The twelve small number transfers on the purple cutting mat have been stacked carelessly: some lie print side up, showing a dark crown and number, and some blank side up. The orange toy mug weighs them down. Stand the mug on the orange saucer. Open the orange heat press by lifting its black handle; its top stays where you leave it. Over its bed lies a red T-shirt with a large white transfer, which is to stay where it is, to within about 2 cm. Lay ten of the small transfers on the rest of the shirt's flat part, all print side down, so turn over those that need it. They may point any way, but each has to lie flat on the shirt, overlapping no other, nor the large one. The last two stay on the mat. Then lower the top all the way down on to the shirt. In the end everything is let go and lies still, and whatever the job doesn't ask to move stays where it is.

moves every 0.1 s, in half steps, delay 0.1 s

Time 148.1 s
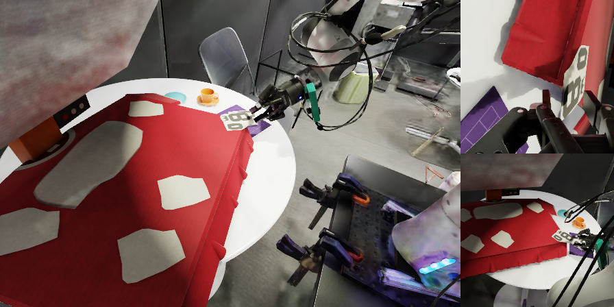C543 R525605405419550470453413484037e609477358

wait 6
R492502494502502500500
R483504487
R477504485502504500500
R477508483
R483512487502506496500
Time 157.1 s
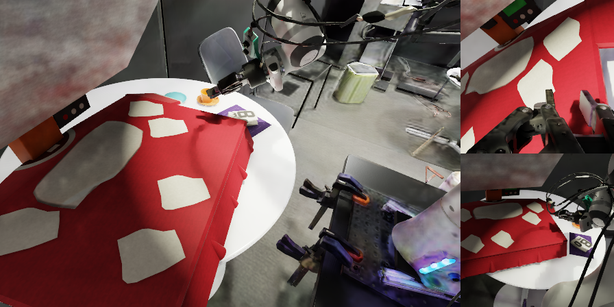C543 R491588408410539479499546589030e597478355

R532504551594446554500
R530508549594442546500
R528512545589430522495e490546542
R526512541586422498495
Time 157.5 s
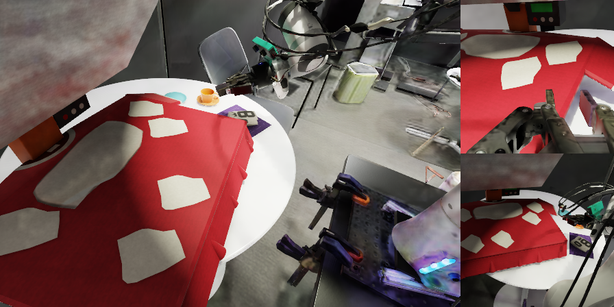C543 R497590415410532471471504596030e599482361

R520512539585418480491
R514510535585418472500
R515514531584416468492
R521524533586418466500
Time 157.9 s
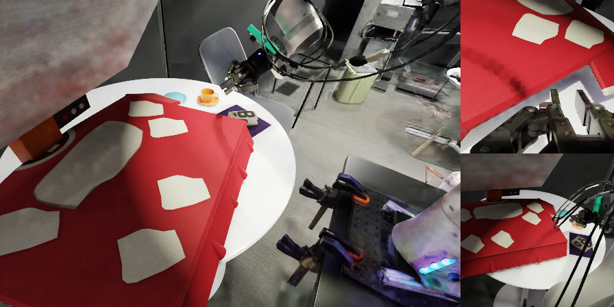C543 R501592422434563458430471565018e593485362

R526532537586420464492
R528536537586420464500
R531536533586420464492
R531534529586420464500
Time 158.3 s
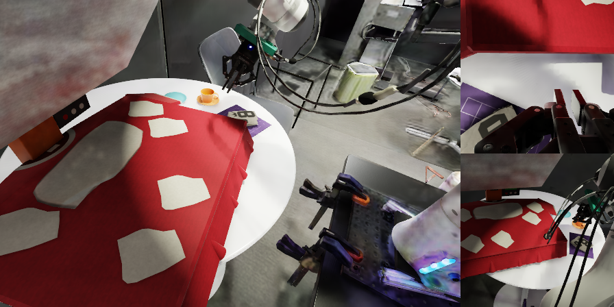C543 R502598428464589472407468518009e586485357

R533532524576428467494
R537532516565436471500
R542564510541456480500
R548596510523472487500
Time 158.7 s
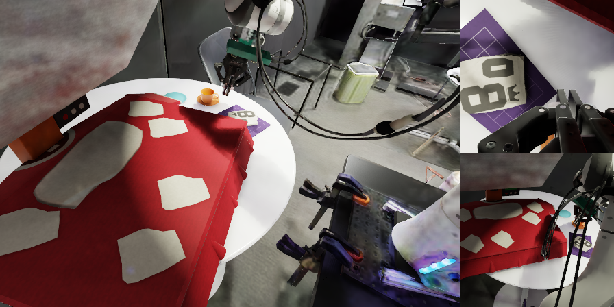C543 R503605432480598494403480484005e580486354

R544606508510484492500
R538608510504490494500
R526586505502492496496
R516562501502492498514
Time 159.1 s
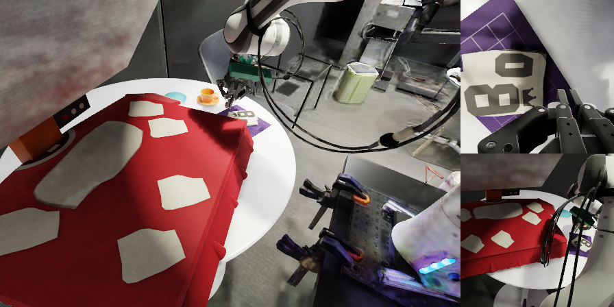C543 R507620432483599496403483481004e578490355

R508536502502494500500
R504522502502494500500
R502514500500494502493
R502510500500494502485
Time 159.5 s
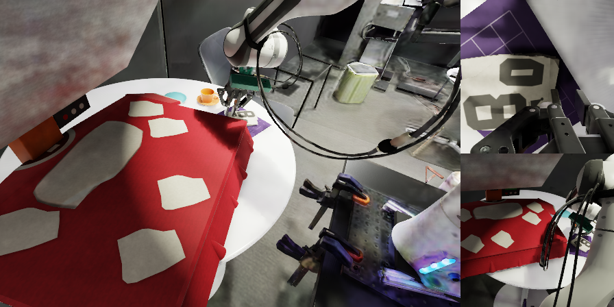C543 R508623433484599496403483480017e577492357

R502508500500494502487
R502506498500494502500
R502506498500494502500
R502504498500494502500
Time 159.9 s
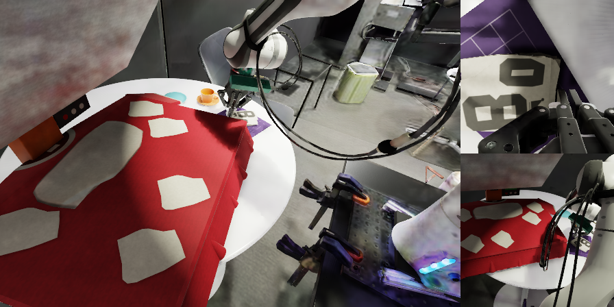C543 R508624433484599497404483480004e576493357

R502504498
R504502498
hold
hold
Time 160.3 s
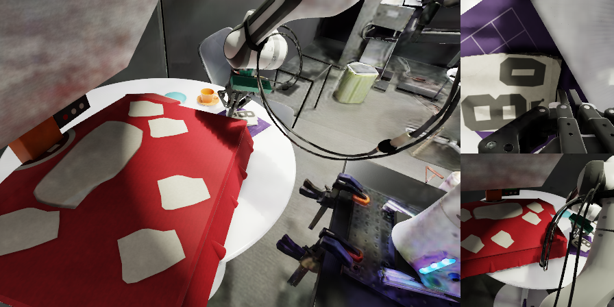C543 R508624433483598496404483478004e577493357

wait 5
R502504500
R500508502
R500508502
R498510502
R498508502
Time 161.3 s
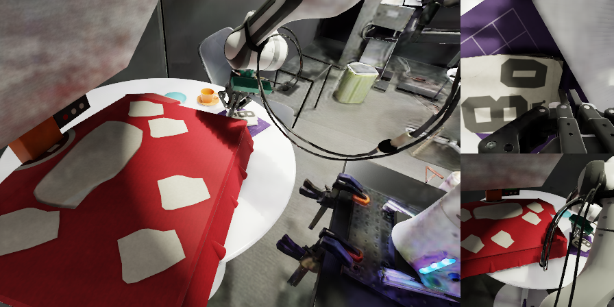C543 R508625433483598496404483478004e577493358

R498506502
R498502502
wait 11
R498502500
hold
hold
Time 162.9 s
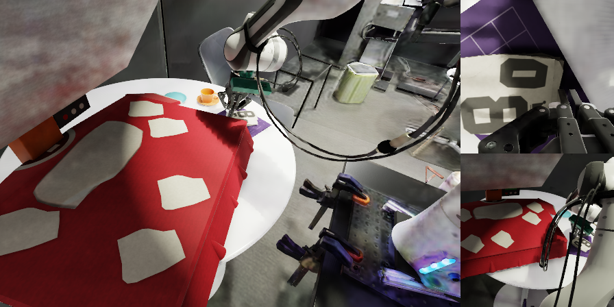C543 R508626433483598496404482478004e577494358

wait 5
R500500500500500498540
R500500500500500498540
R502500500500500498540
R504500500498500498540
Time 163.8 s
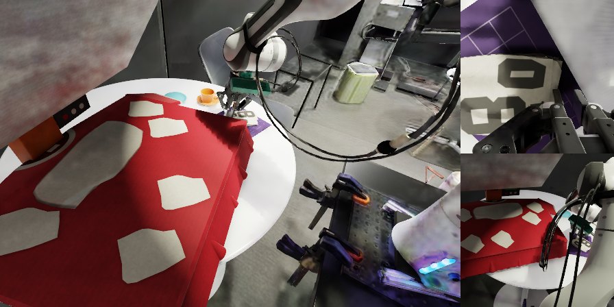C543 R507626433483598496404482477028e576494358

R504500502498500498540
R504500502498500498534
R504500500498500498525
R504500498498500498517
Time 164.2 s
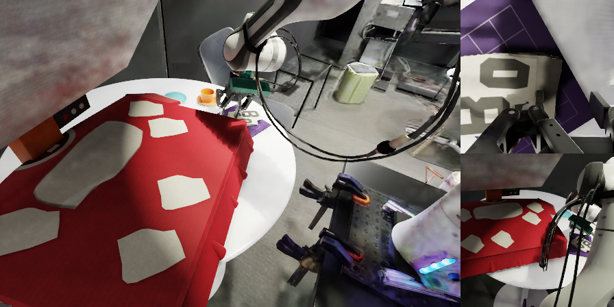C543 R507626433483598496404483478059e576494358

R502500498500500500508
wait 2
R504490500500498500500
R508478500500494500500
R524478505502472498500
R540480508506452496500
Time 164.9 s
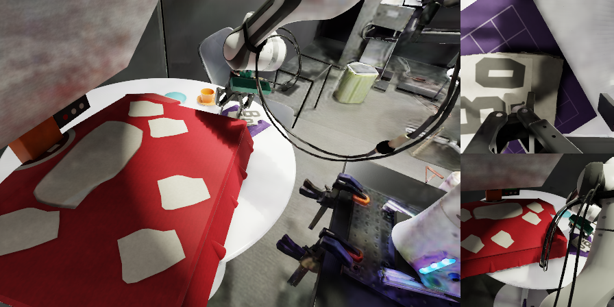C543 R508625434484599496406484471067e577494359

R563484513508426494506
R581488516508406494506
R591490514508394494508
R596490512508388494500
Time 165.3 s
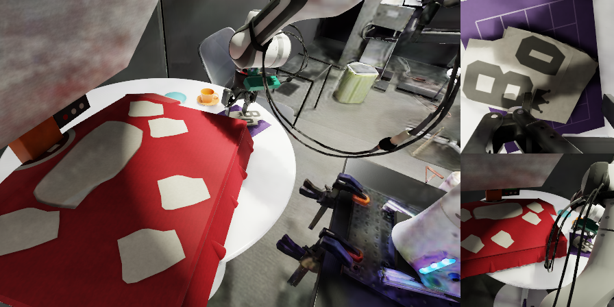C543 R517626437490599495423489437073e580493360

R596490508510384494507
R592490504510382494500
R588488502510384494507
R584488502510386496500
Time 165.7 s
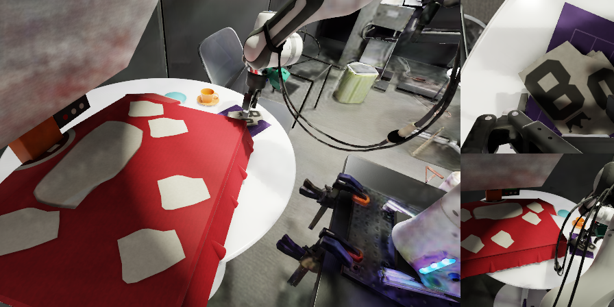C543 R532627442498600496472495404080e586492364

R568488499508404498500
R554488498508420500500
R530498493508448502500
R512508491508468504500
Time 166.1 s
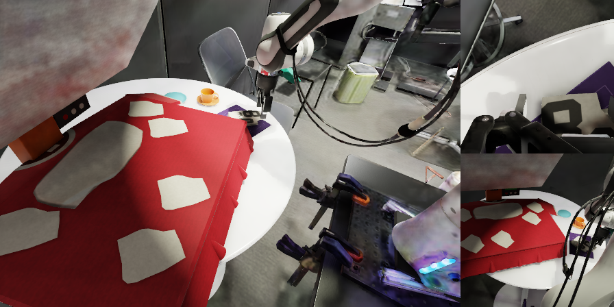C543 R542628443502600497513497401083e591491365

R501512488506482504500
R496512490506490504500
R494506494504494504500
R494504498504494506500
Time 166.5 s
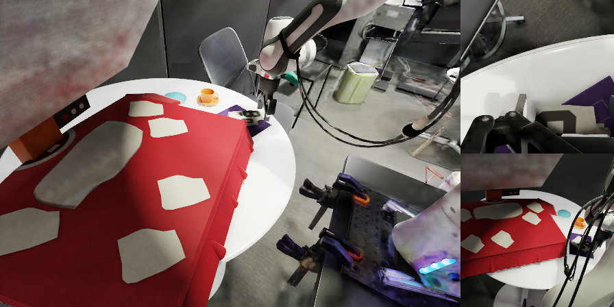C543 R543630442503600498519497402083e591491366

R492500500506496506500
R492500500506496506500
R494500500506496506500
R494500498504496504500
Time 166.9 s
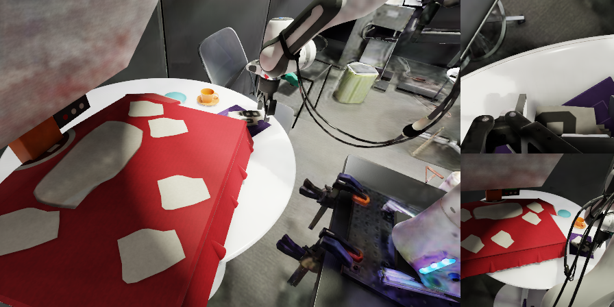C543 R542630442502600499520498402083e592491366

R496498498
hold
R500496500
R502496500
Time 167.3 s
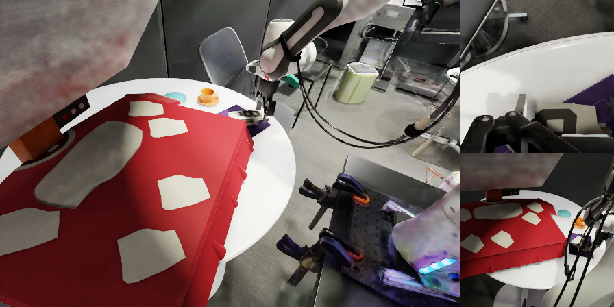C543 R541630442500600500521500402083e592491366

R502496498
R502494498
R500494498
R500494498
R502492498
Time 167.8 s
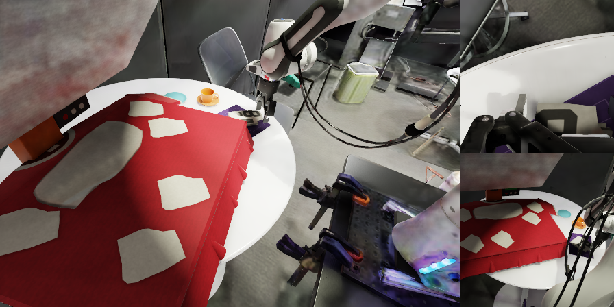C543 R541630442500600500521500402083e592491366

R502494496
R502496496
R502498498500500500470
R500500498500500500470
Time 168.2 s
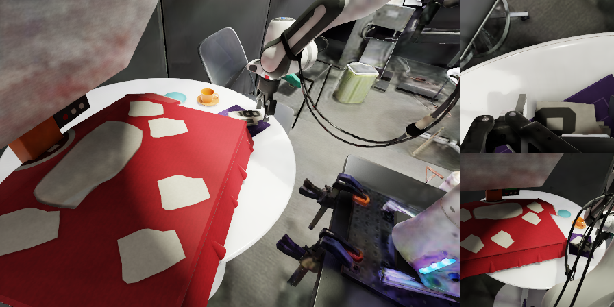C543 R542629442500600500521500402077e592490365

R500500498500500500472
R500500500500500500482
R500500500500500500491
R500500500500500500491
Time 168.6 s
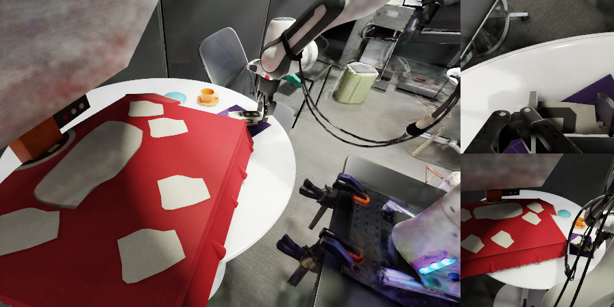C543 R542629442500600500521500402063e593489365

R500498500500500500491
R500494500
R500486500
R500480500
R500464498
R500450498
R502414494
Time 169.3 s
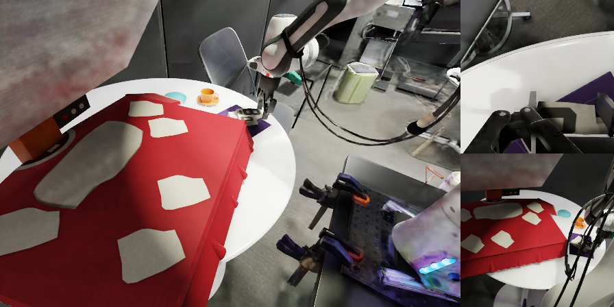C543 R541624443500600502521502402063e594486363

R504384492
R503366484
R501362476
R488396445494498500490
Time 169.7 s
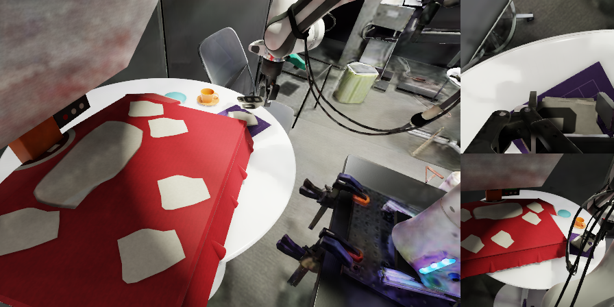C543 R541606443500600503522503402063e596479357

R476434417494494500490
R457474378494490500490
R445500349494488500490
R439508341496488500490
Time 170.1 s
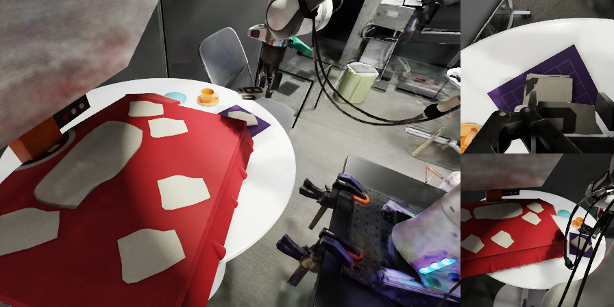C543 R534601427501600501530500404063e597472348

R437508347498490502490
R451510378
R464514408500498502490
R480520449
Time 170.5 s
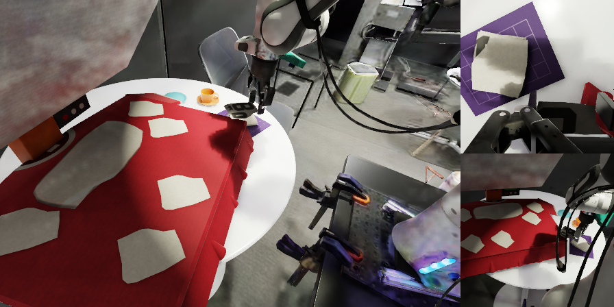C543 R527603407501600499536499407063e596469342

R487526477
R492524496502506502490
R492522504502506502490
R490518508502506502490
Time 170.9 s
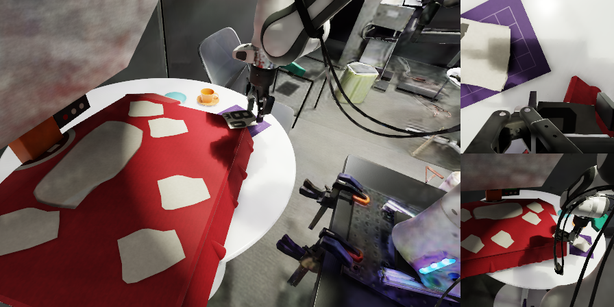C543 R527606404501600499537499407063e596469341

R488516509502506502490
R487514511502506502490
R487512511502506500490
R487510511502506500490
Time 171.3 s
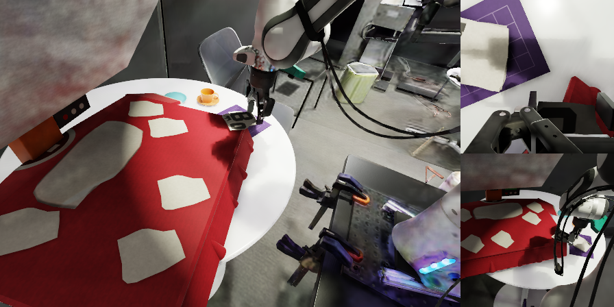C543 R527606404500600500537500407063e595469341

R487510511502506500490
R487510511500506500490
R487508511
R487506511
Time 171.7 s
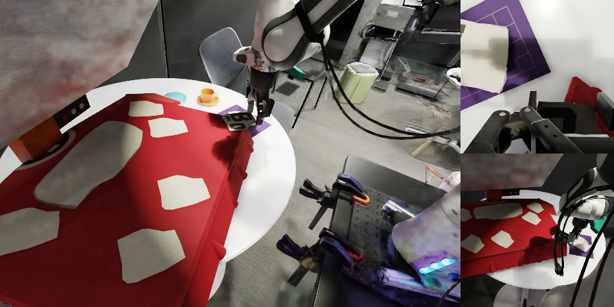C543 R527607405500600500535500406063e595469342

R490502510
R494500506
hold
hold
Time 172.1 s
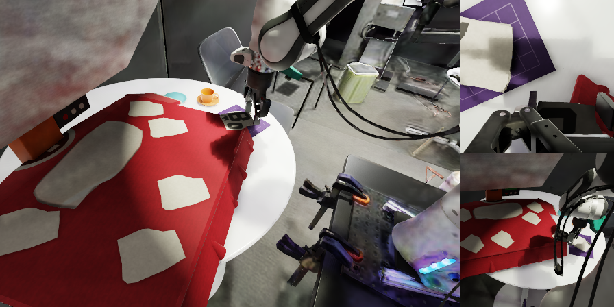C543 R525608406500600500534500406063e594470343

R504498498
R504498496
R504498496
R504498496
R504498496
R504498496
R504498496
R502498498
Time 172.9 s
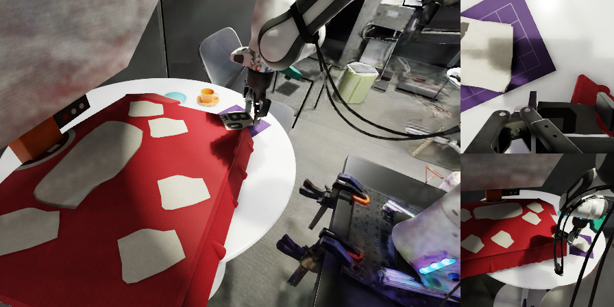C543 R525608406500600500534500406063e594470343

hold
hold
hold
R500496500502500500516
R500496500502500500516
